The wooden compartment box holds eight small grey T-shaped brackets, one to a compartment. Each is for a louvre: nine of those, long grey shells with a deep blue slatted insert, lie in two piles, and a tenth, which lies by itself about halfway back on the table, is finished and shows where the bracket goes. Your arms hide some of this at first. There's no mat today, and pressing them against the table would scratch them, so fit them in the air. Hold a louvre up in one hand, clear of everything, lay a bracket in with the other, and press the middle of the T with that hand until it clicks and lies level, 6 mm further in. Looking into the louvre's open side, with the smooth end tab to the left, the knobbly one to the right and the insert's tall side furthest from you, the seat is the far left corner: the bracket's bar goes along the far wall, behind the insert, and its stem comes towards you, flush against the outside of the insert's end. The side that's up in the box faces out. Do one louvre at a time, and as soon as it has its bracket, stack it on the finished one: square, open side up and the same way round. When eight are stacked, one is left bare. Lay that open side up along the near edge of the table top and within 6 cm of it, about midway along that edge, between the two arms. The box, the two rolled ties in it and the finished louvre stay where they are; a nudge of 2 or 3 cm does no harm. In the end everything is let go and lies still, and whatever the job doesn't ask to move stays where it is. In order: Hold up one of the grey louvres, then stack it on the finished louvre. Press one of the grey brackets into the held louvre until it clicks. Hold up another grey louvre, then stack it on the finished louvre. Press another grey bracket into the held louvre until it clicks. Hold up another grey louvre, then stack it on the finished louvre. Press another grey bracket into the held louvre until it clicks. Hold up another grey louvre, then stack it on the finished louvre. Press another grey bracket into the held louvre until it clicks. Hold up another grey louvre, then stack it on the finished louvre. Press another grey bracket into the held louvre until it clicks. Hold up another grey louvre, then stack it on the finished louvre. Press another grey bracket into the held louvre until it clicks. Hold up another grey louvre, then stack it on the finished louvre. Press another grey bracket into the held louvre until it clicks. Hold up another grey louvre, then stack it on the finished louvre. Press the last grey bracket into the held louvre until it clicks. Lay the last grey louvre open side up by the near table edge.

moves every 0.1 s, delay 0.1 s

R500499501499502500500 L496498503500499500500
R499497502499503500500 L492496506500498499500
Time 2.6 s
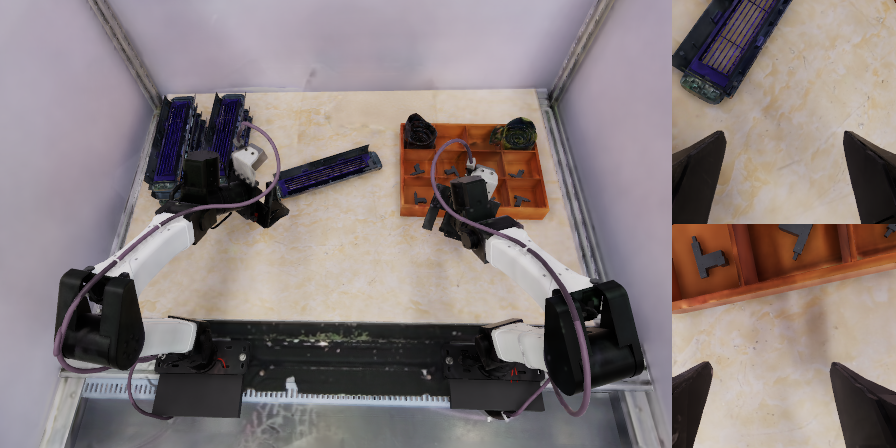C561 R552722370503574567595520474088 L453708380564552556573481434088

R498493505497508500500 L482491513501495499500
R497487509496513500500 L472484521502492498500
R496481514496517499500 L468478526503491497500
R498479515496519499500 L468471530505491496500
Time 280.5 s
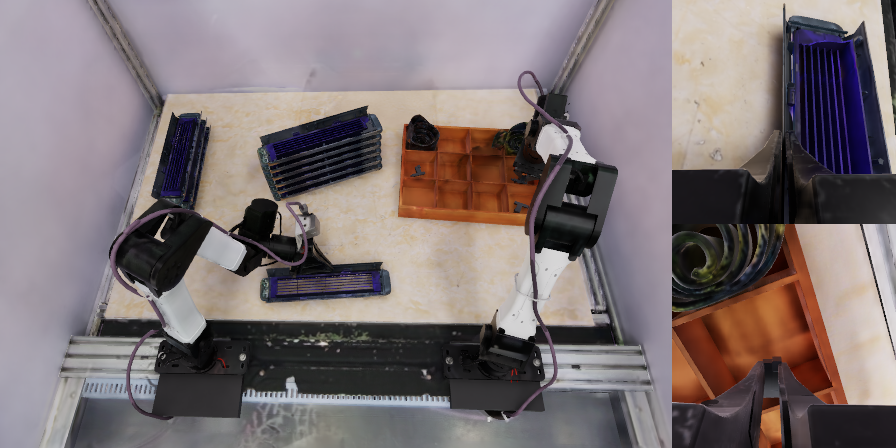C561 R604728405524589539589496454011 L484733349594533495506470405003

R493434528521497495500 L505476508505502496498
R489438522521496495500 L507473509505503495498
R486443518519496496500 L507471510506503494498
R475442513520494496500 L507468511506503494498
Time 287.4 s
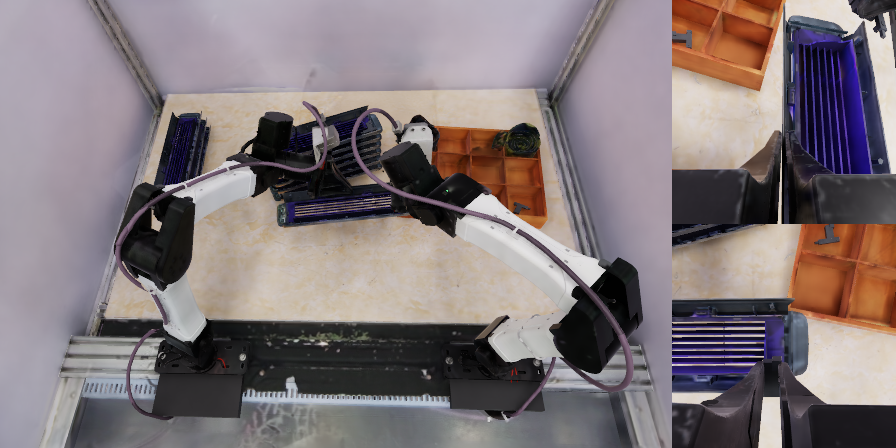C561 R523690371494567574600503506011 L498701381596530499507473404003

R501511502497501496500
R502509501498501497500
R502507501498501497500
R502505501
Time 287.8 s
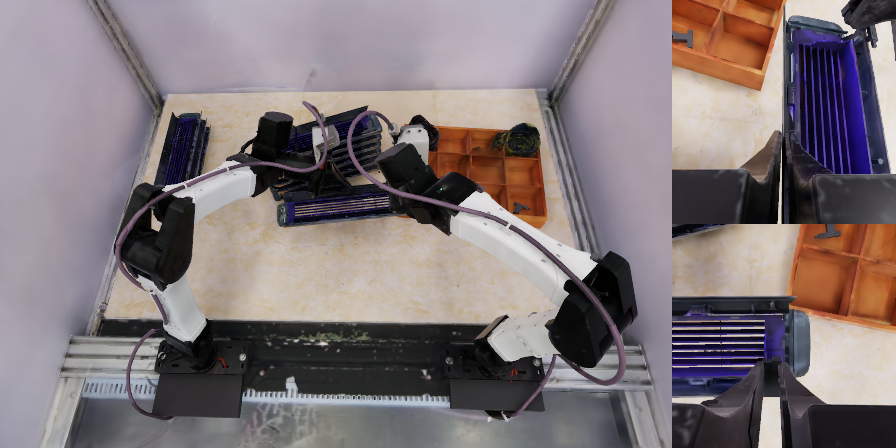C561 R523693371495568573600501506011 L497701382595530499507473404003

R502505501
R502504500
R502503500
R502503500
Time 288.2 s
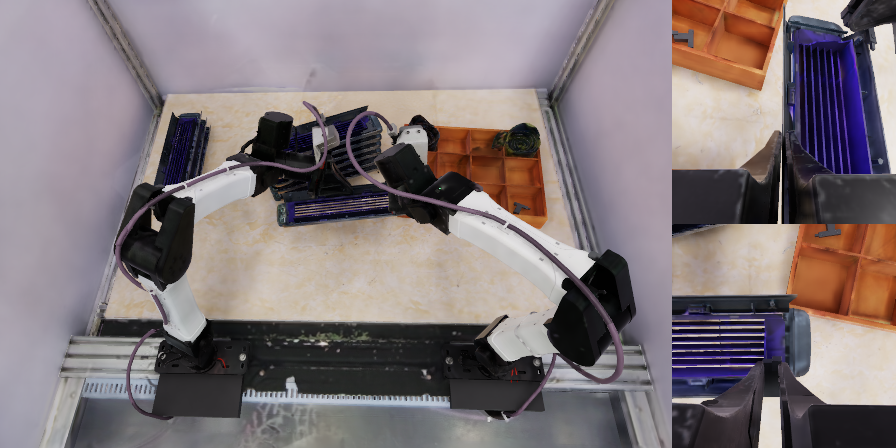C561 R523693372495569572600501506011 L497701382595530499508474404003

R502502500
R502501500
hold
hold
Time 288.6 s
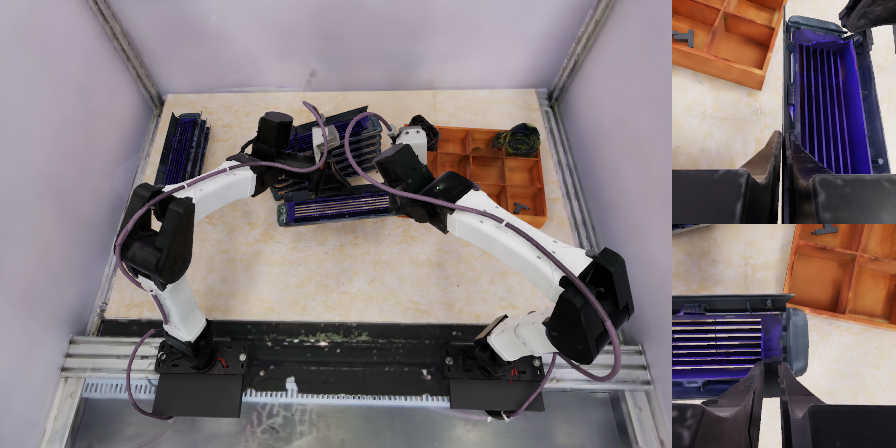C561 R523694372497570572600499505011 L497701382595530499508474404003

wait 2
R500502500
R500504501500500499500
R499505501499500499500
R499507501
R499506501
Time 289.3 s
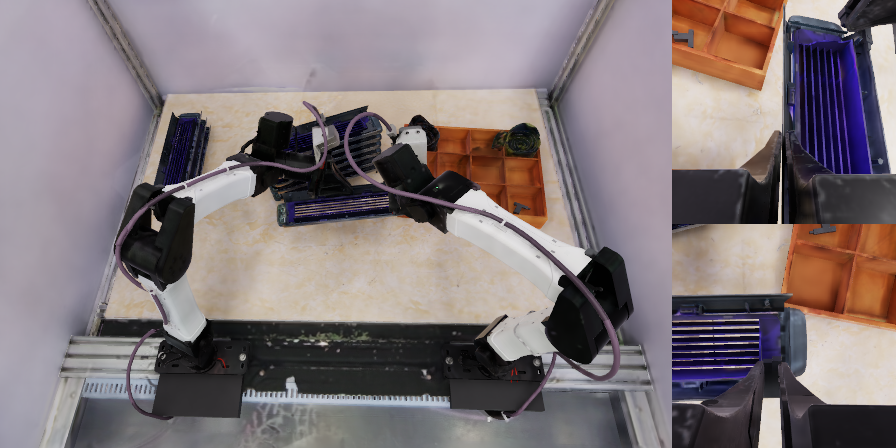C561 R524695372498570571600498505011 L497701382595530499508474404003

R499503500
R499502500
R499502500
R499502500
R499502500
R499502500
R499502500
R500502500
R500502500
R500502500
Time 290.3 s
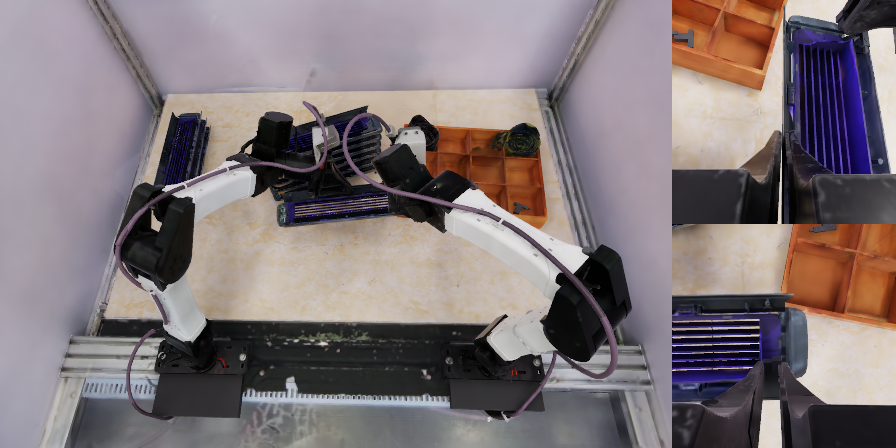C561 R523695372498570571600498505011 L497701382595530499508474404003

R500503500
R500503499
R501503499
R501502499
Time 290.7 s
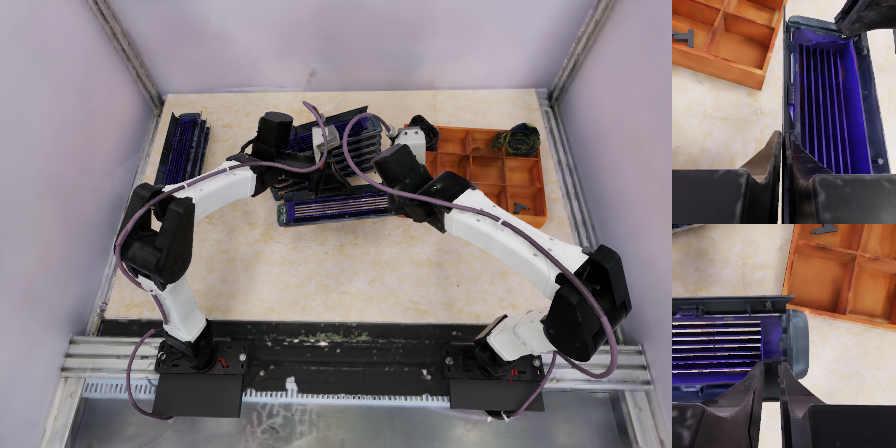C561 R523695372498570571600498505011 L497701382595530499508473404003

hold
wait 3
R500501500499499499500
R500502500
R500502500499499499507
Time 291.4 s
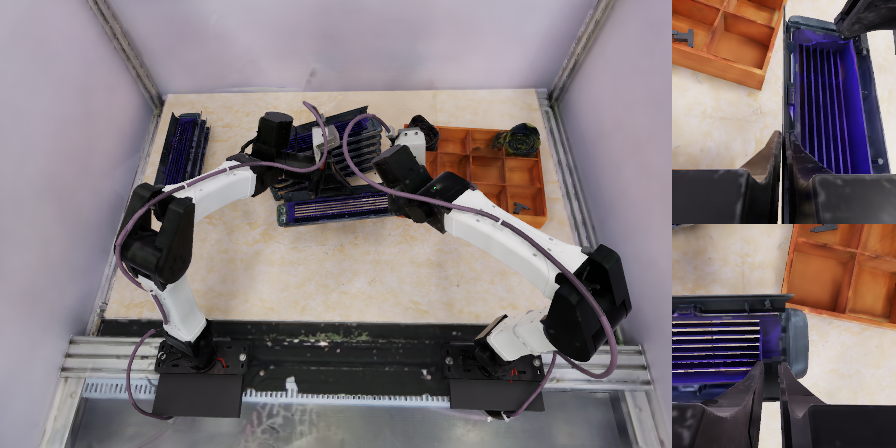C561 R523696372498570571600498505011 L497701382595530499508473404003

R500502500499500499508
R500502500499500499506
R500502500
hold
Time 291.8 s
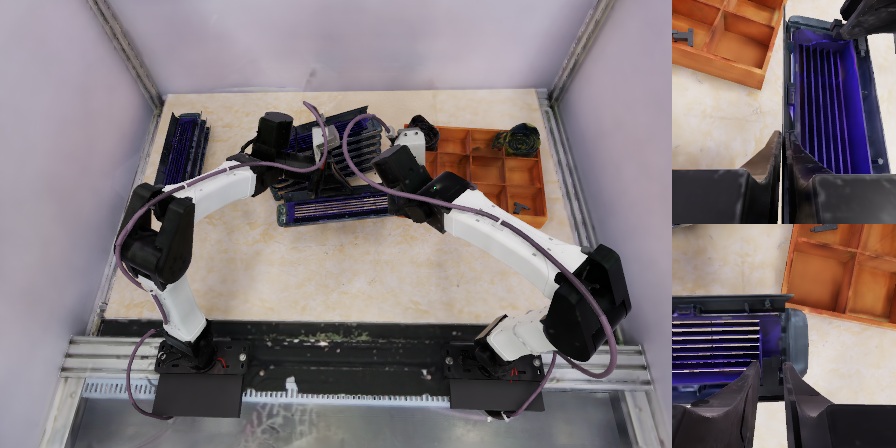C561 R523696372498570571600498505018 L497701382595530499508473404003

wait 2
R500497499500500500500
R500494499501500501500
R500487499503500503500
R501481499505500505500
R501478499505500506500
R501475499505500506500
R500479498501499506500
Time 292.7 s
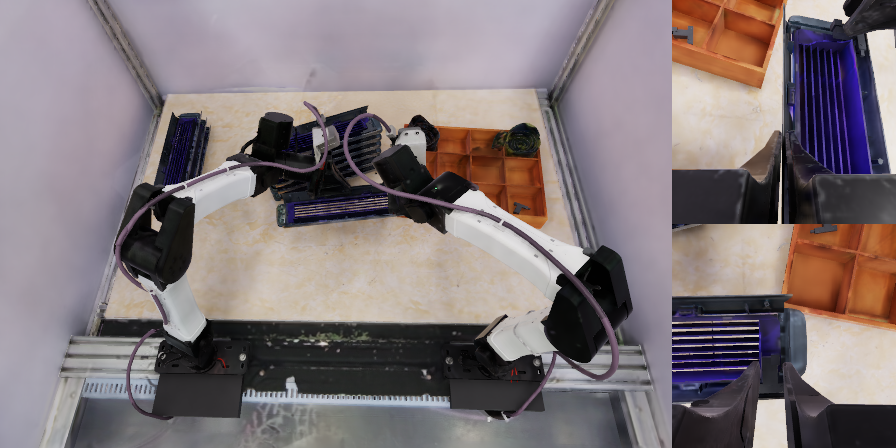C561 R524695372497569572600499505018 L497701382595531500508473404003

R499483498497499505500
R498486497490498505500
R500489497485499504500
R500496496479498503500
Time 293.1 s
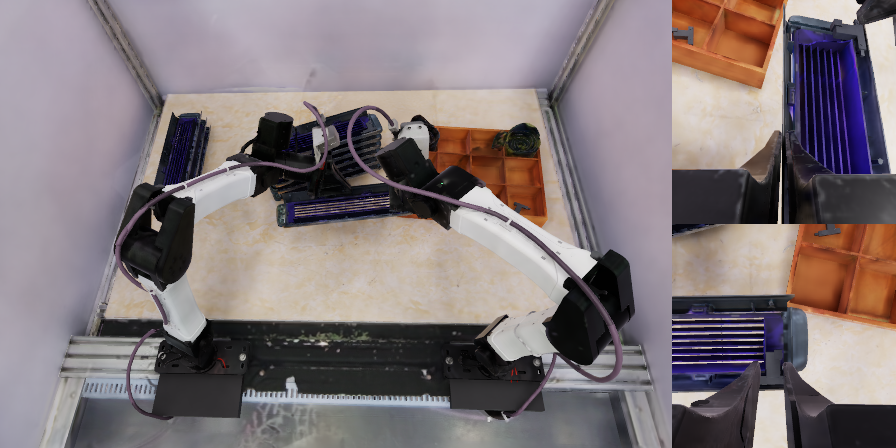C561 R523691372494571570600502506018 L497701382595531500508473404003

R501502491474498502500
R501503487474498502500
R501502485476498502500
R501504484480498502500
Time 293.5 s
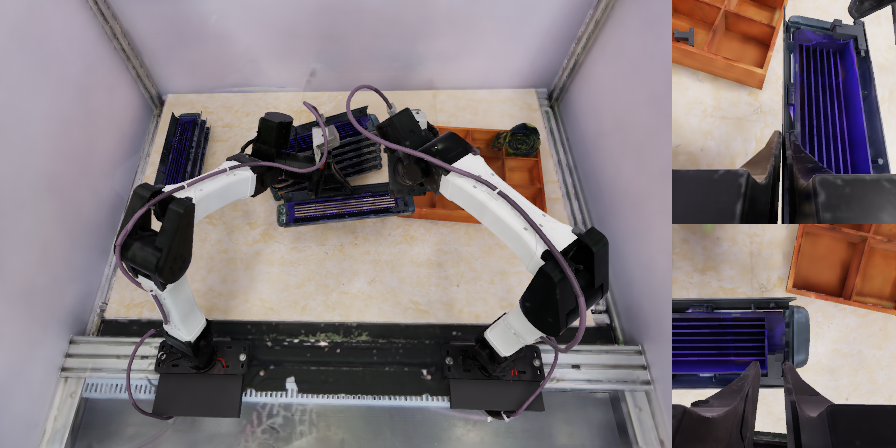C561 R523691374494584554600503506018 L497701382595530500508473404003

R501505486484498501500
R502504488488498501500
R501503491492498501483
R501501494494499501483
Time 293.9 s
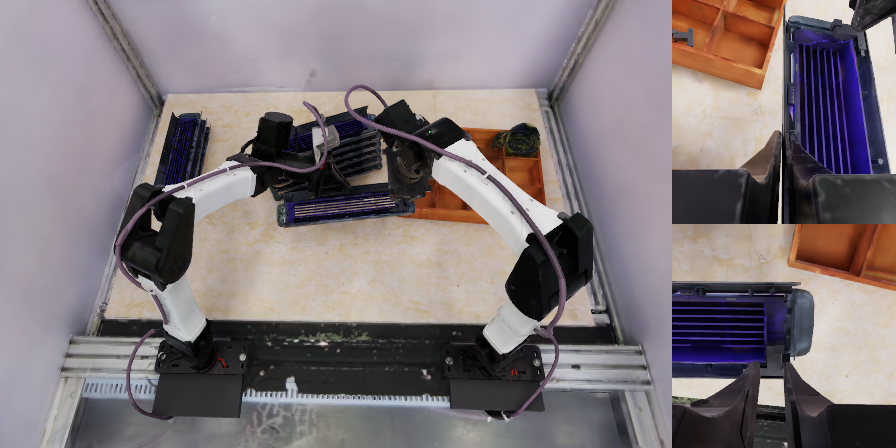C561 R523695371494592539600504507010 L497701382595530499508473404003

R500498497497499501491
R501497498
R501495499
R501494498
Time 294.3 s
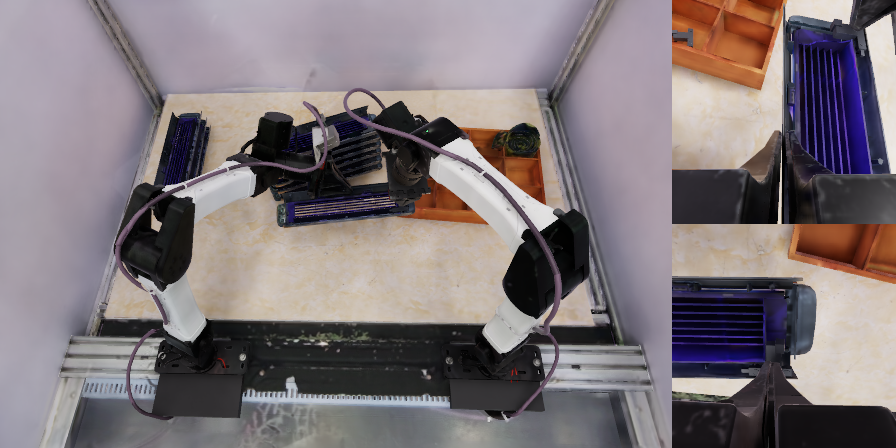C561 R523696370495593538600503507000 L497701382595530499508473404003

R501494499
R501494498
R501494499
R500495499
R500496499
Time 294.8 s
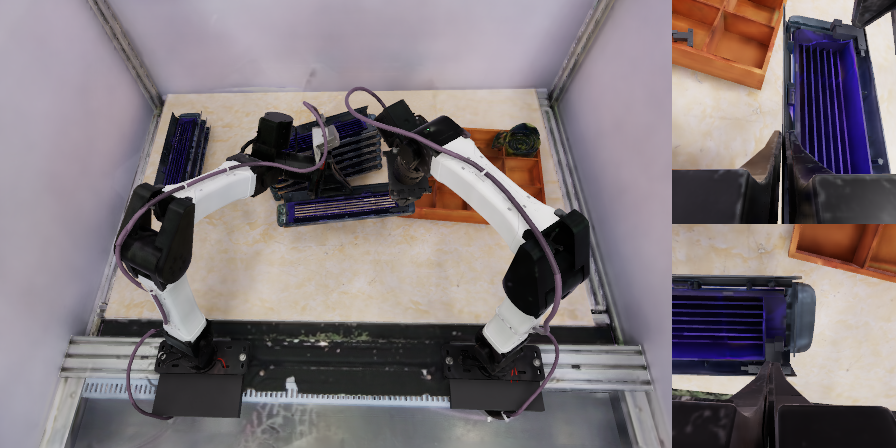C561 R523695370494593537600504507000 L497701382595530499508473404003

R500497499
R500498500
hold
hold
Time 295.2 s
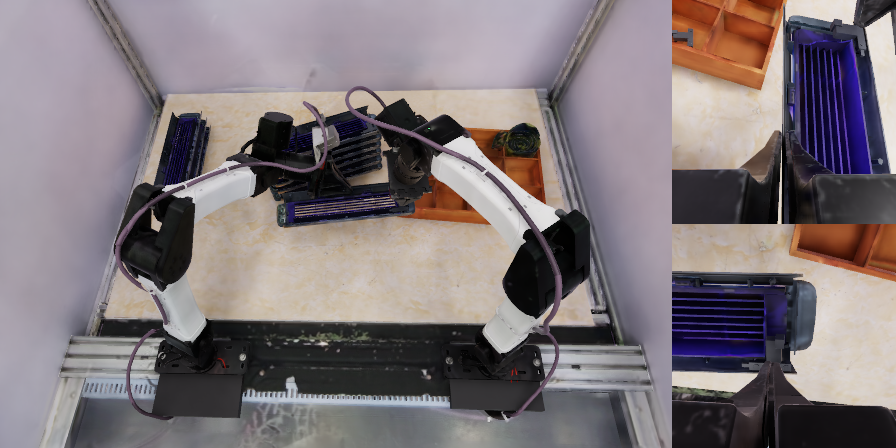C561 R523695370493593536600504507000 L497701382595530499508473404003

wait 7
R501501500500500499500
R501503501499500498500
R501507501498500497500
R501512500496500496500
R501518499494500495500
R501522498492500495500
R501522498492500495500
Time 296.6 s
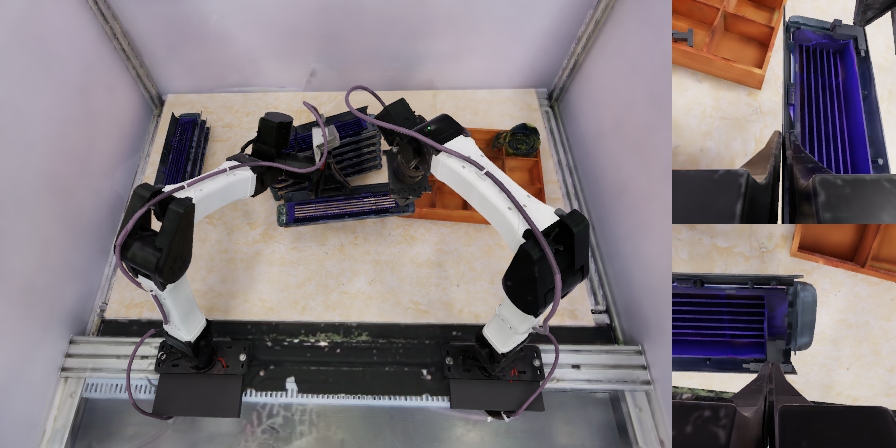C561 R523696370494593535600504507000 L497701382595530499508473404003

R501521498493500495500
R500519497493500496500
R500521497492500496500
R500521497492500496500
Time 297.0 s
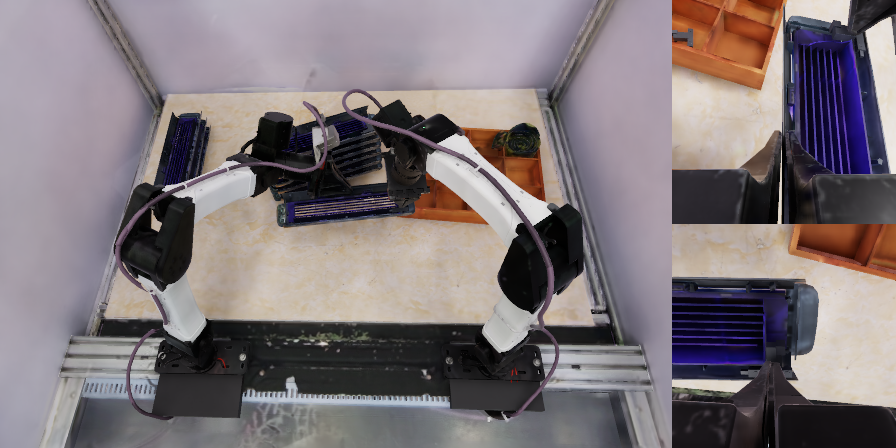C561 R523697370495594533600503507000 L497701382595530499508473404003

R500522496492500496500
R500523495492499496500
R500522495492499496500
R500522495492499496500
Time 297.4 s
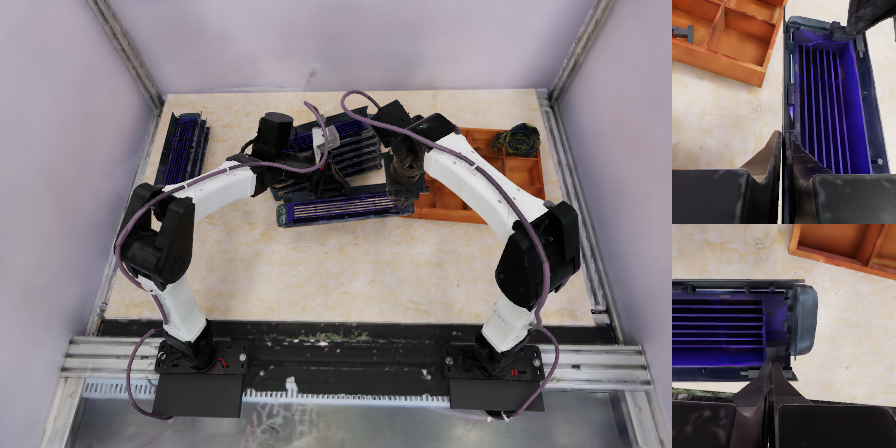C561 R523698370496595532600502507000 L497702382595531500509473404003

R500521495492500496500 L501498501
R500520495493500497500 L501498501
R500518495493500497500 L501498500
R500516495494500497500 L501498500
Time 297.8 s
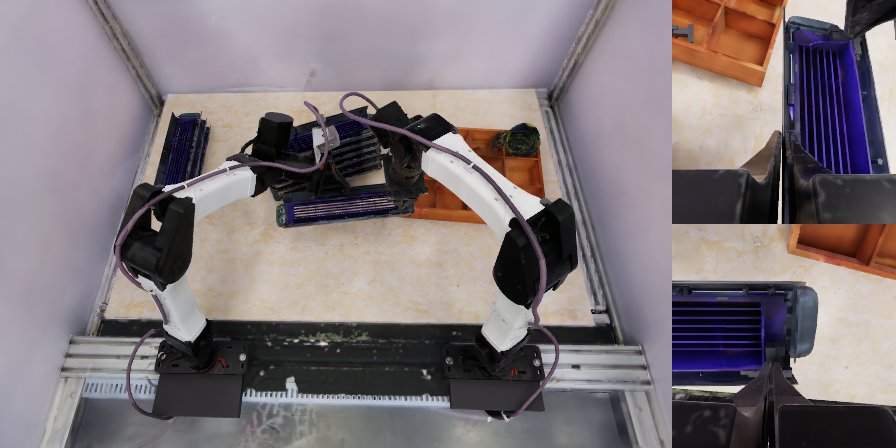C561 R523699370497595531600501508000 L497702382595531500509473404004

R500516495494500498500 L501498500
R500513495495500498500 L501498500
R501509496497500498500 L501498500
R502505496 L501498499
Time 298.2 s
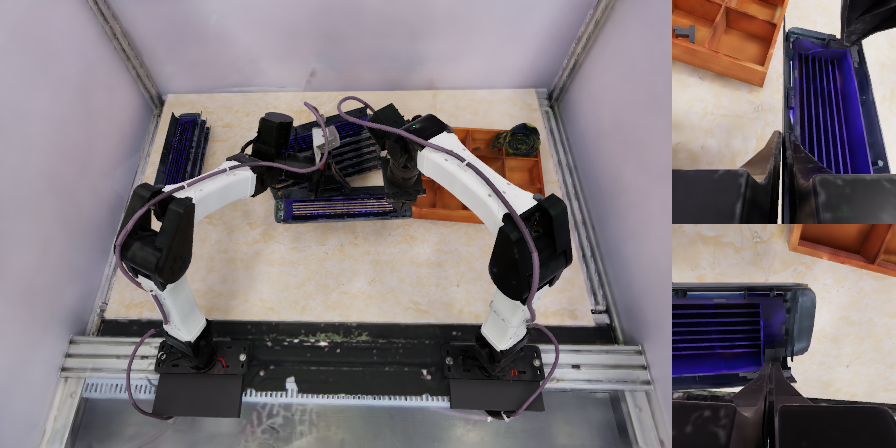C561 R522702370498596527600500508000 L497702382595531500509473404004

R502505497 L501498500
R502505497 L501498500
R502505497 L501498500
R502505497 L501498499
R502504497 L501497499
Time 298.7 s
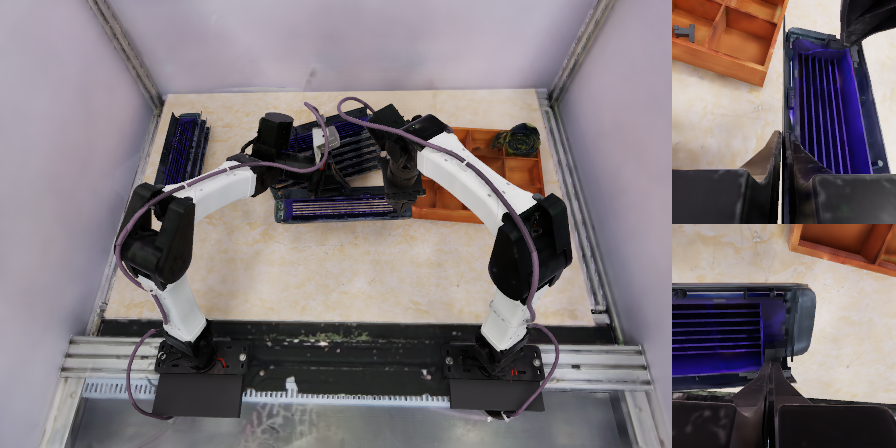C561 R522702370498596527600500508000 L497702382595531500509473404004

R503503497 L501497499
R503503497 L501497500
R503503498 L501497500
R503503497 L501497500
R503503497 L501497499
R502503497 L501497499
R503503497 L501497499
R503503497 L501497500
R503503498 L501497500
R503500498499500499500 L501497500
R503497498500501500500 L501497500
R504488499503501501500 L501497500
R504480499506501502500 L501497500
R504470500508501503500 L501497499
R504462501510501504500
R504458503509501503500 L499502500
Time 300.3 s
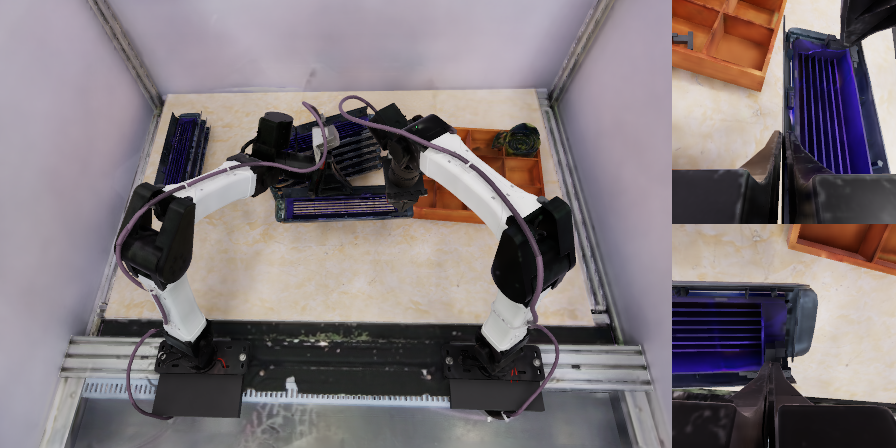C561 R523700369497596529600501508000 L498700382596529499506474404004

R503453505509501503500 L497505501499498503497
R506455512509500502500 L496508502498497504497
R509460518510499502500 L495512503498496506497
R516475528511498501526 L494515503498495507497
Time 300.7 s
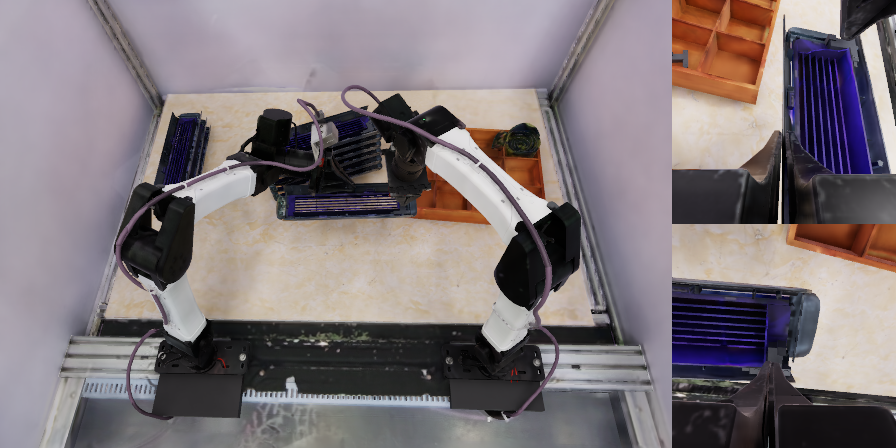C561 R523693370496595531600502508000 L499697381597524495502475403004

R522488537511496500526 L495515503498495507497
R518491535511496500522 L495514504499495506497
R515496540513494501500 L495509504500495505497
R513499542514493501500 L495504503500496503497
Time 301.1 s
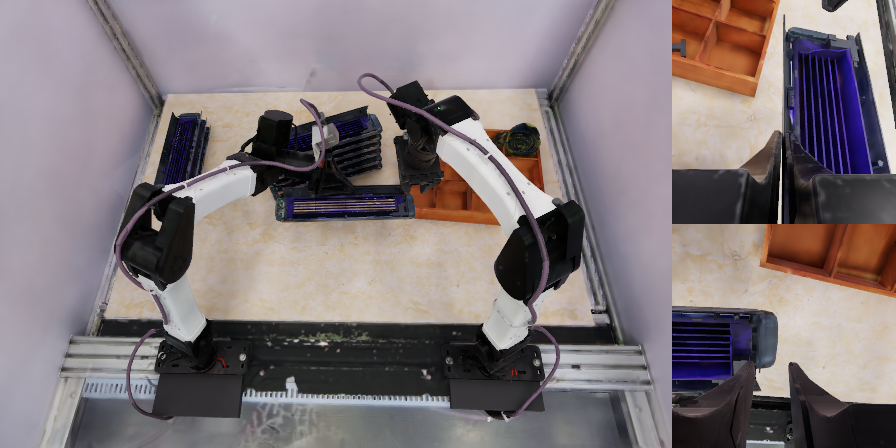C561 R531694377498594534600499508026 L498700381596528497505473404004

R515502548515492501500 L496500501500497502497
R510497542514494502500 L497499500
R508497544515493503500 L495494500
R507496546515492503500 L493490500500497500497
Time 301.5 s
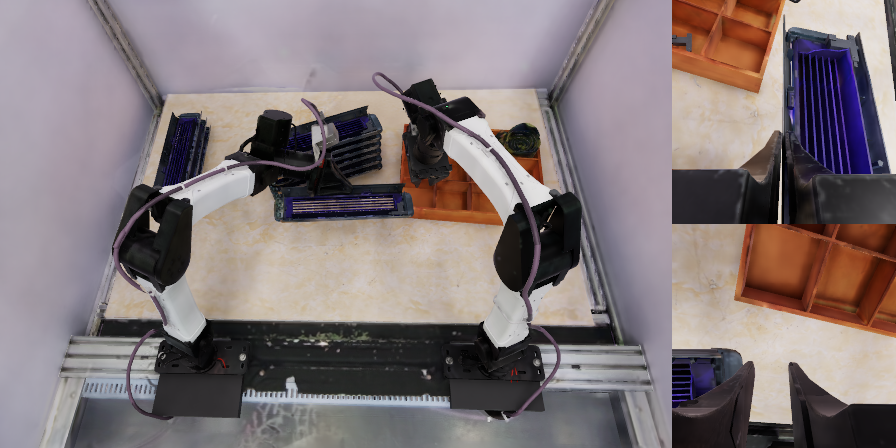C561 R536699384498593536599497512026 L497699381596529499507473404004

R510499552516492503500 L490485500500497500497
R508495544515494502500 L492486502501497500497
R505498545515494502500 L490483502500496500497
R501498546516493502500 L488480503499495500497
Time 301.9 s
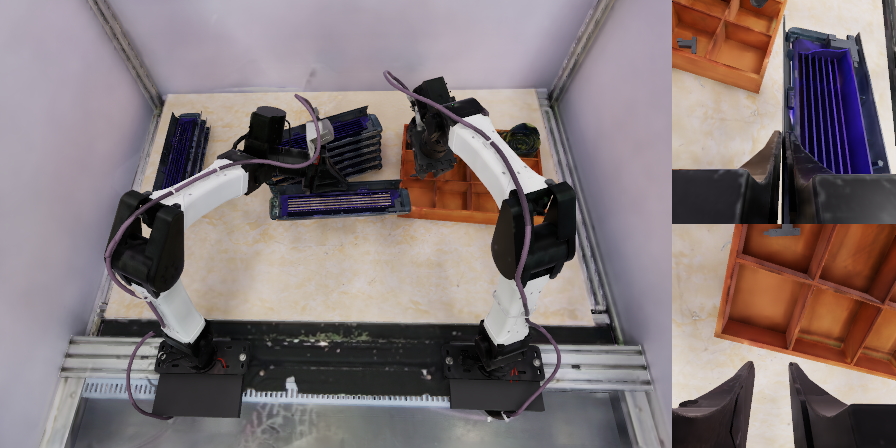C561 R541705394496591541599497516026 L495694381596529501509474404004

R502502554517492502500 L485474505499494499497
R503498545515494502500 L488477505499495499497
R501500545515494502500 L489477507499495499497
R498500545516493503500 L489481508497495499497
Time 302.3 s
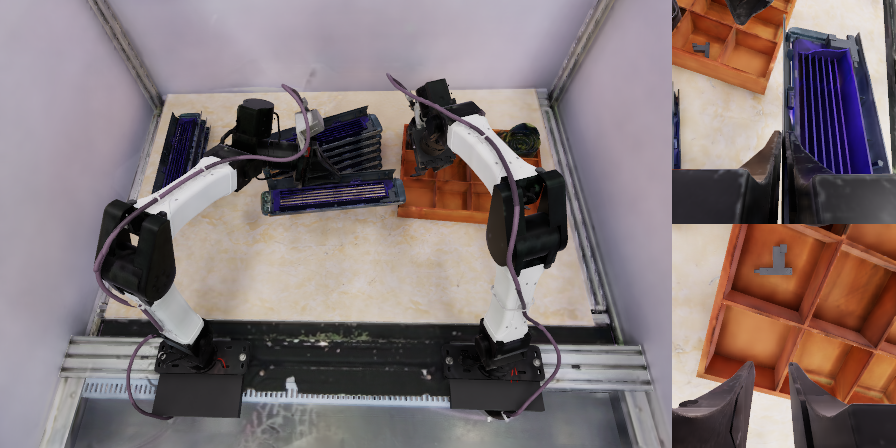C561 R542712402495590544598496521026 L492687382596528505512476404004

R497502547517493503500 L488483509496494500497
R499509542515494502500 L485482515496493499497
R499511537514495502500 L485480519497493499497
R497504531514496502500 L483482528498492499497
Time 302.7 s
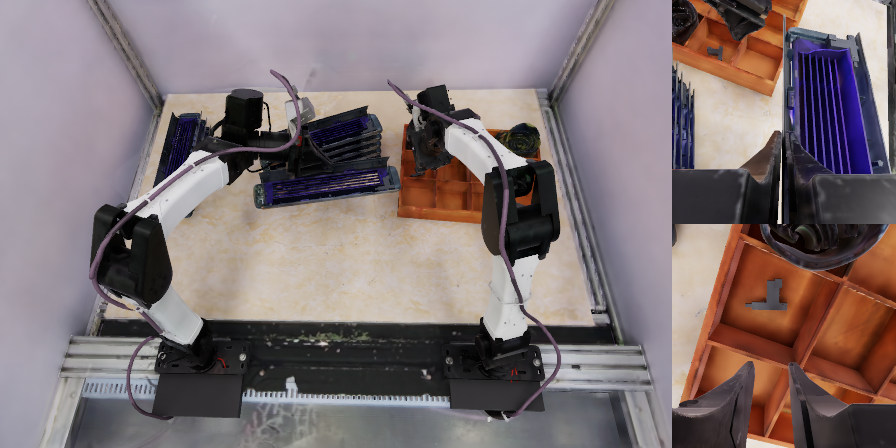C561 R543723409492588546597495525026 L487681386596527511518475405004

R497497528514497503500 L481485535497491499497
R497491525513498503500 L483493534496492499497
R497488523511499502500 L485502534494494500497
R498483521510499502500 L487511531492495500497
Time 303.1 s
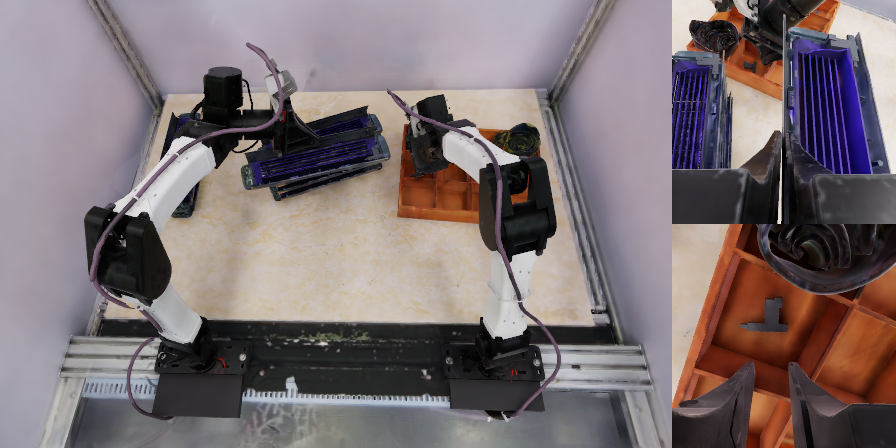C561 R542727411491587549596495526026 L482672394595525519525479405004

R498481519510499502500 L489512528492496500497
R498479518510499502500 L490510523494497499497
R498479517509499502500 L494509515494499499497
R498479517509499502500 L496509513495500499497
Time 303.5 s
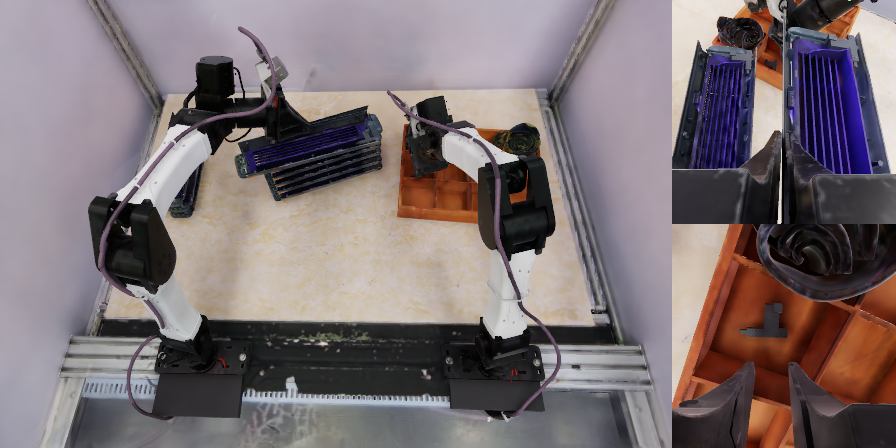C561 R542728412491586550596495526026 L477672402594526524530478407004

R499479516509499502500 L498511512494500498497
R499480515508499501500 L497512513495500498497
R499482512507500501500 L497513512495500498497
R499483509505500501500 L498511512495500498497
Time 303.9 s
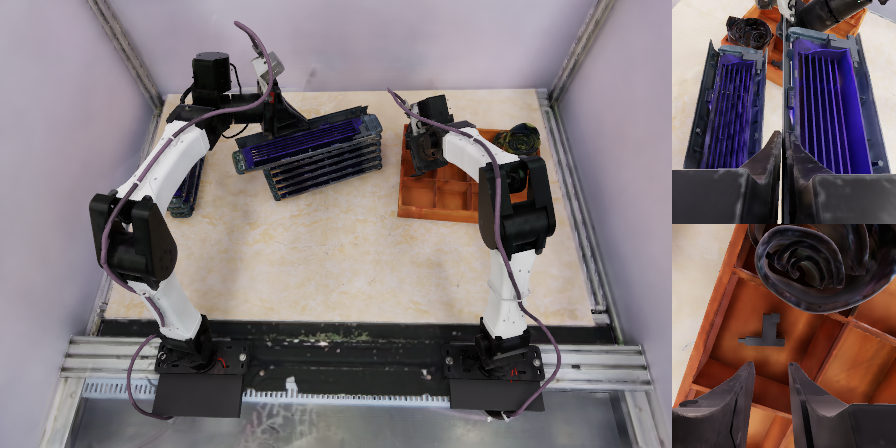C561 R542727414490584553596495527026 L476672405593526526532477408004

R499485506504500501500 L500511510496501498497
R499487504503500501500 L501514508496501498497
R499490502 L501515506496502498497
R500495500 L502515505496502498497
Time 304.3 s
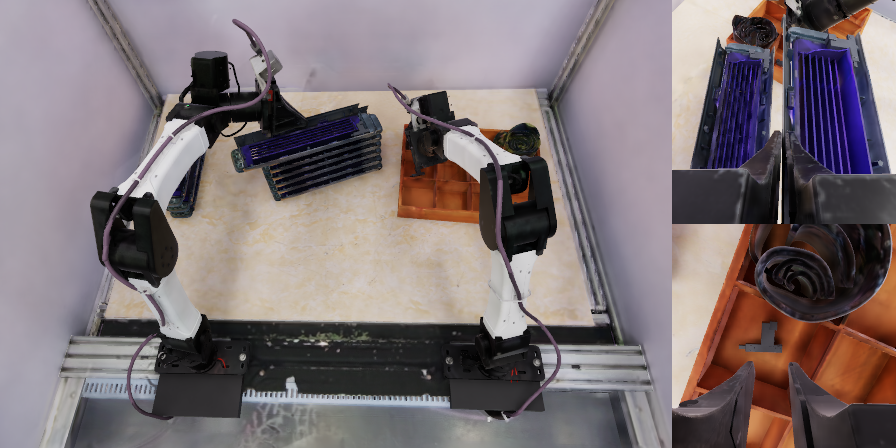C561 R542723416489582556596494527026 L475672406593526527533476409004

L502514505496502498497
R500503498 L502514505496502498497
R500503498 L502514505496502498497
R500503498 L502514505496502498497
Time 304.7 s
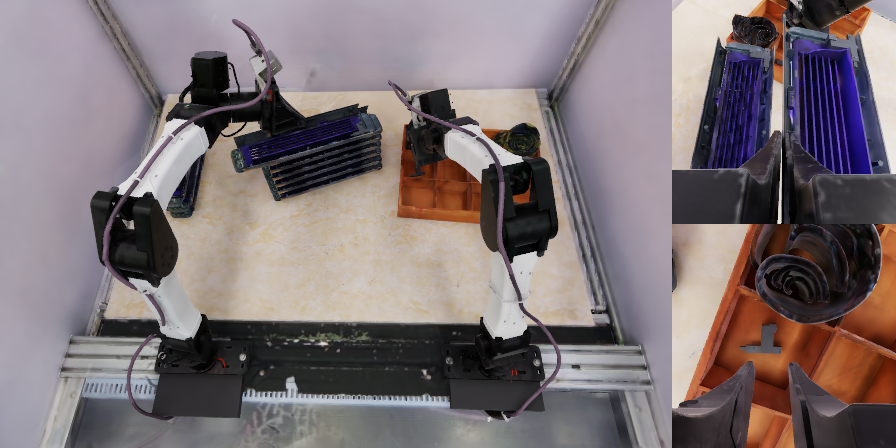C561 R542722416489581557596494527026 L475672406593526526532476409004

R500503498 L502512505497501498497
R500503498 L501507503
R500503498
R500503498 L500500498
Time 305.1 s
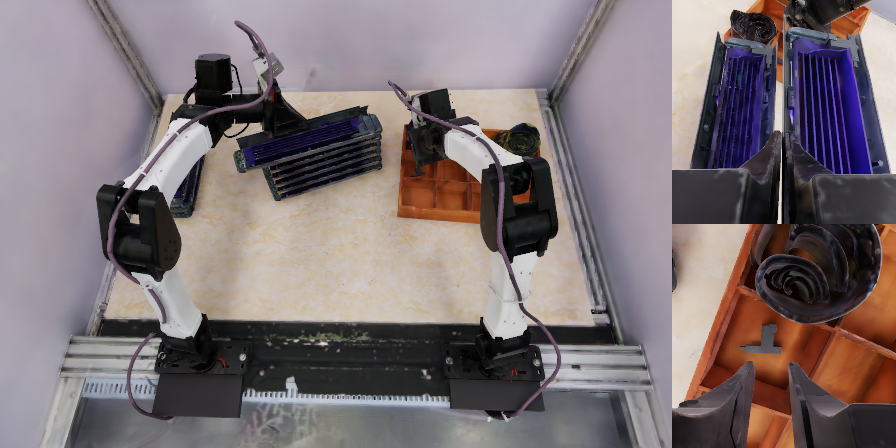C561 R542722416489581557596494527026 L475675408594525525531473409004

R500503498 L500503497
R501503498 L499504498
R500503498 L499502498
R500503498
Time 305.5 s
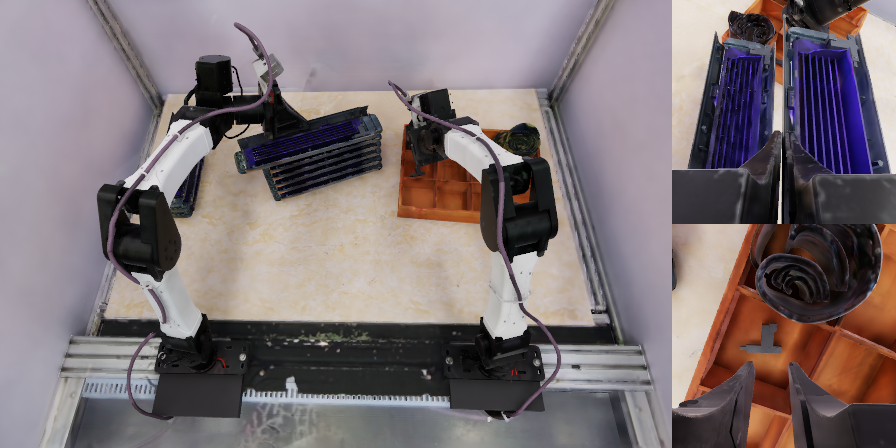C561 R542722416489582557596494527026 L476676408594525524531472409004

R500503499 L499498499
R500502499 L500498499
R500502499 L500498499
R500502499 L500498499
R500502499 L500498499
R500502499 L500498499
L499498499
L499498499
hold
L500498499
L500498499
R500503501 L500498501
R500505501500501500500 L501499504
R499507503500502501500 L502501510
R499510504 L504502516
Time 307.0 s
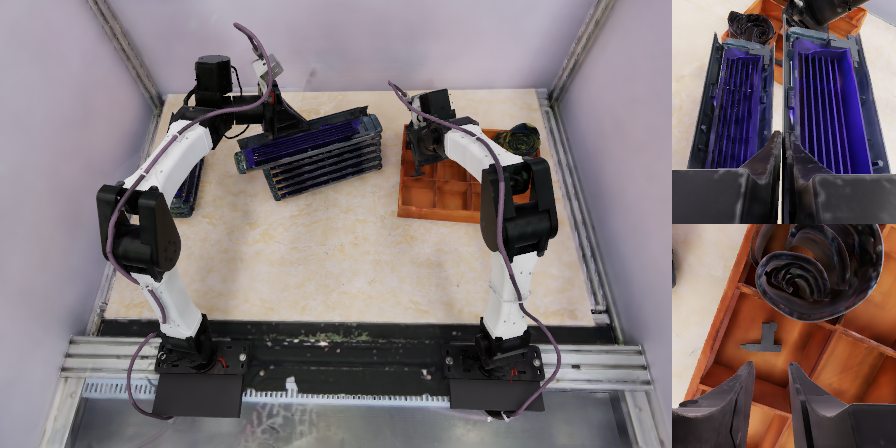C561 R542723416489582556596494527026 L476676407594524524531473409004

R498514507500503503500 L506502526
R497518509501504504500 L508505535
R497523510500505504500 L510512542
R497525510500505504500 L511517544497499501497
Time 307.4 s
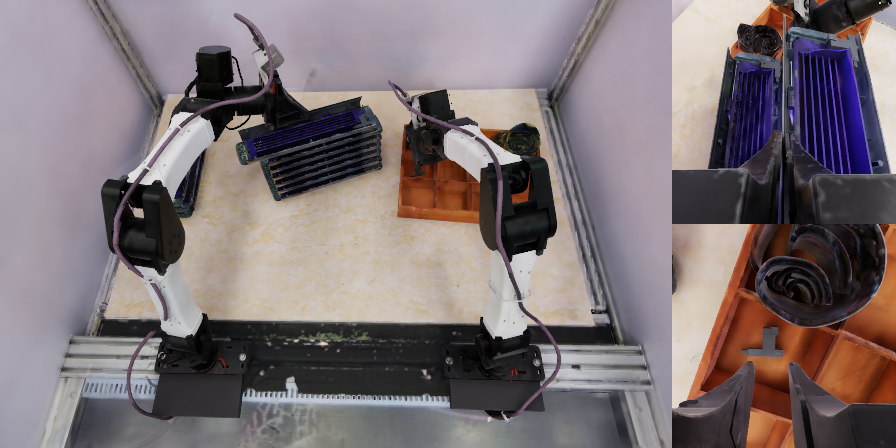C561 R541724417488581557597496526026 L477674413594523525531475408004

R498526508500504503500 L511519541497499501497
R498525507500504503500 L510520538497499501497
R499523506499503502500 L507522530497499501497
R500522505499502502500 L505524524497499501498
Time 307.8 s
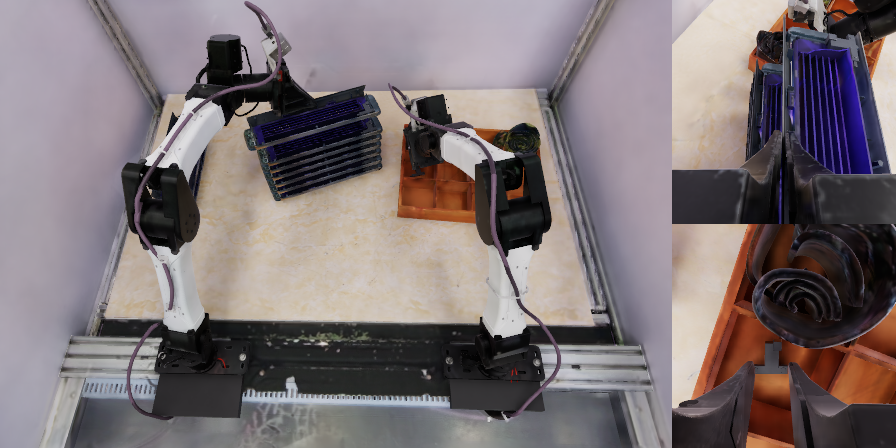C561 R541729419488581557597498523026 L479677424594523525531475408004

R500520503 L504527516497499501497
R500515503 L503525512
R500513503 L503523511
R500513502 L503523510
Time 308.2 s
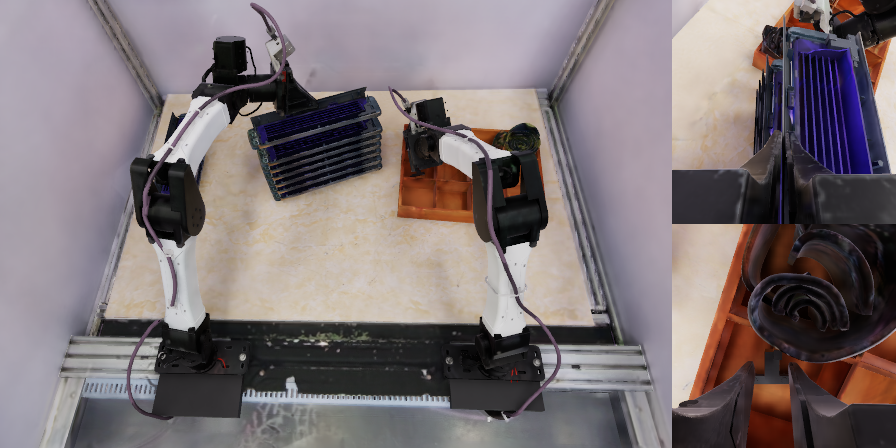C561 R540732419488581557597499523026 L480681427594524524531473409004

R501514501 L503525509
R501515500 L503527509
R501515500 L502526509
R501516499498502500500 L502526509
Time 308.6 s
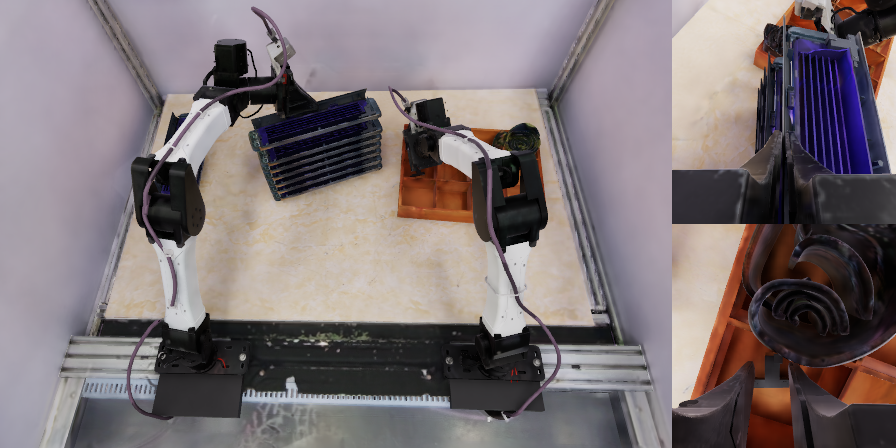C561 R540732420488581557597499523026 L480683427594524525531474408004

R501516499 L503527509
R501514499 L503524508
R501513499 L503521509
R501512500 L502520509
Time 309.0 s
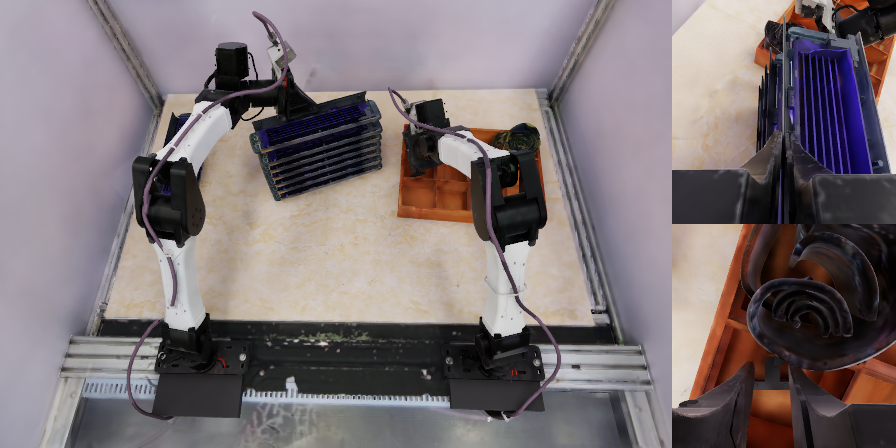C561 R540733420488581557597499522026 L480685427594524525531474408004

R500512500 L502520509
R500511499 L502520508
R501507499 L503520508
R501502500 L502518507
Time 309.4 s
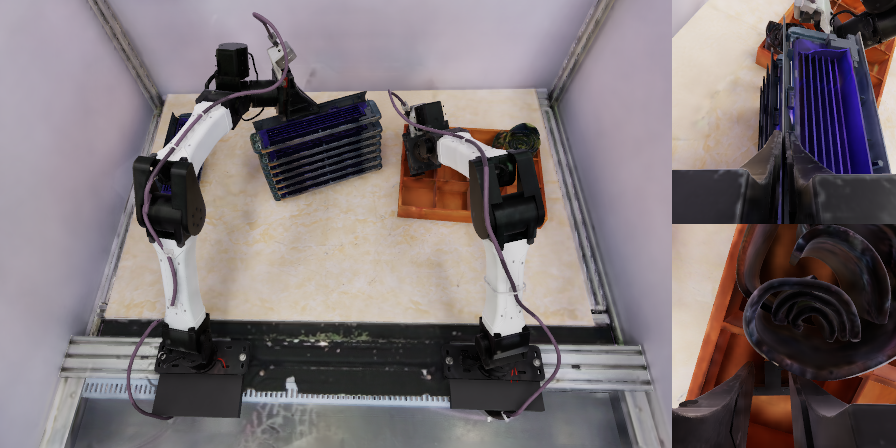C561 R540735420488582556598499522026 L480686428594524525531474408004

L501512505
R501502499 L500502503
R501502499 L500496501
R501502499 L500496500
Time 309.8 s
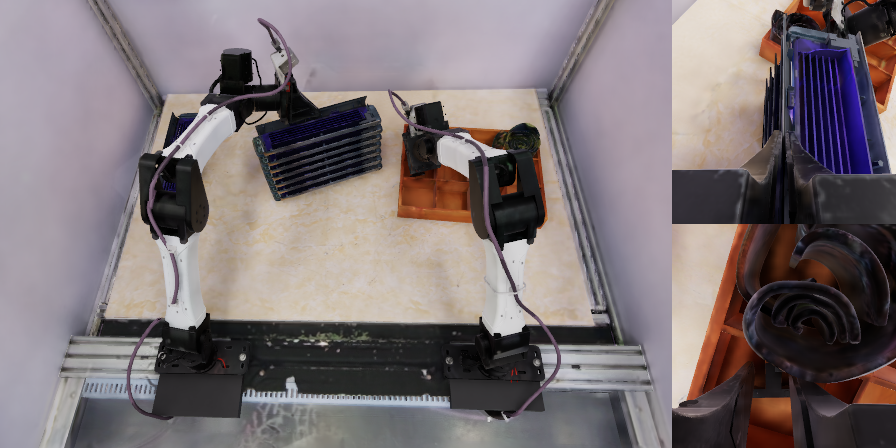C561 R540735420488581557598500521026 L480690429594525525532472409004

R501502498 L500497500
R501501499 L500497500
R501502498 L500497500
R501501498 L500497500
R501501498 L500497500
R501502498 L500497500
R501502498 L500497500
R501501499 L500495500501500499514
R501501499 L500493500501500499507
R501501498 L500493499501500500523
R501501499 L500495498500500500514
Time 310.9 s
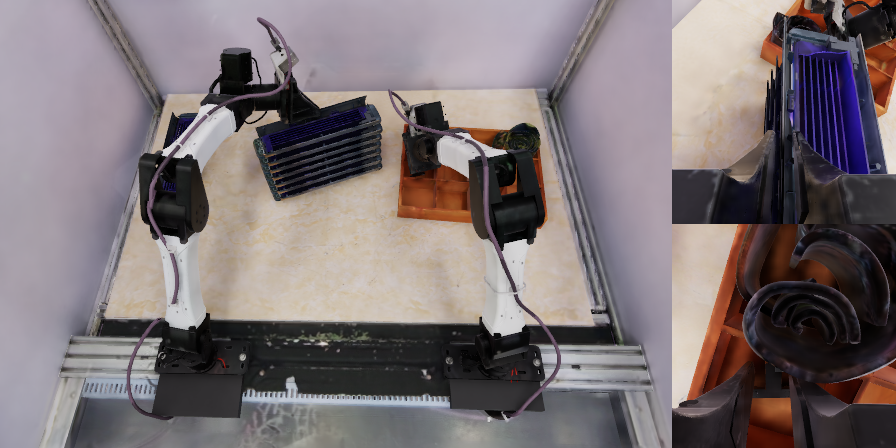C561 R540735420488581557598500521026 L480690430594524526532472409015

R501502498 L500495498500500500512
R501501499 L500495498
R501501499 L500495498
R501501499 L500495499
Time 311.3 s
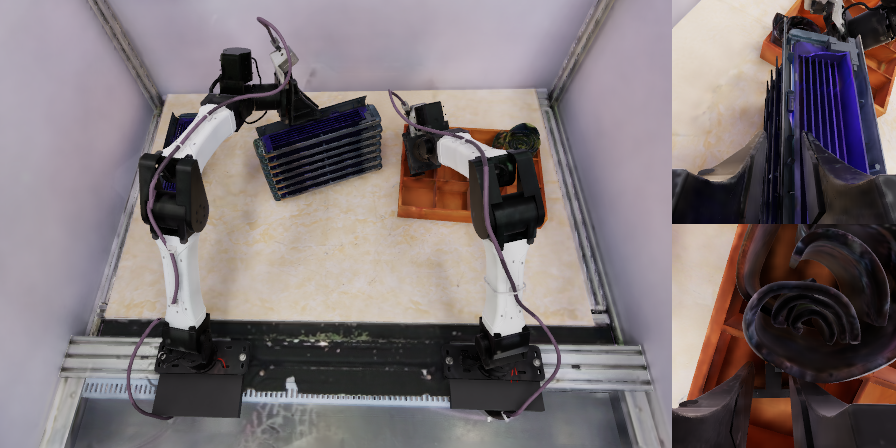C561 R540735420488581557598500521026 L480690430594524526532472410027

R501501499 L500489499
R501501499 L500483499
R501501499 L499476498
R501501499 L498474497
L490478497498497501500
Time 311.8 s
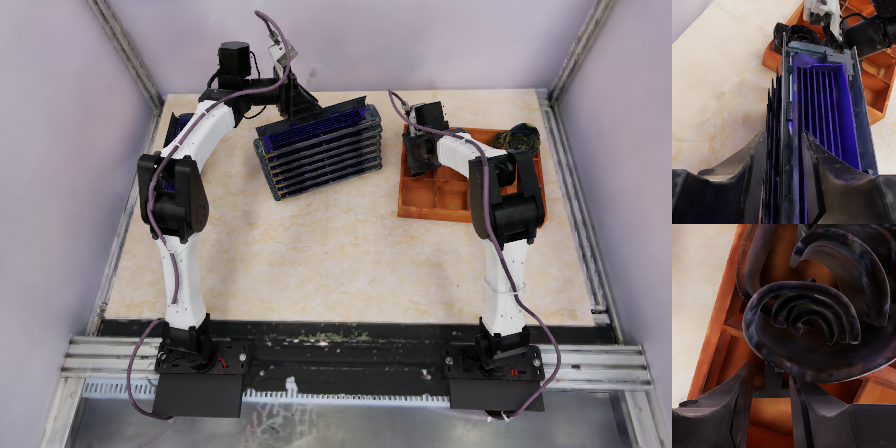C561 R540735420488581557598500521026 L480685431594523526532474409027

L483482497498495501500
L470488498498490501500
L458490501498485502500
L463496502497487502500
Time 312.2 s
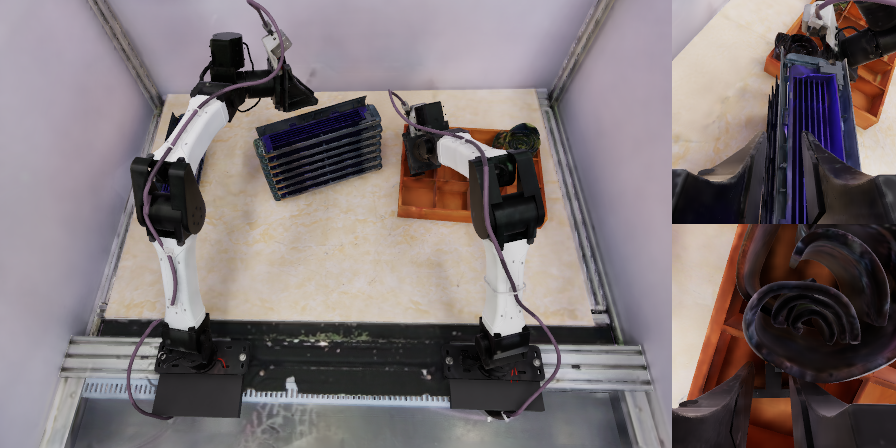C561 R540735420488581557598500521026 L477679430593523530535474410027

L462499505498485501500
L462504506499485501500
L456508505498483501500
L452505506499482501500
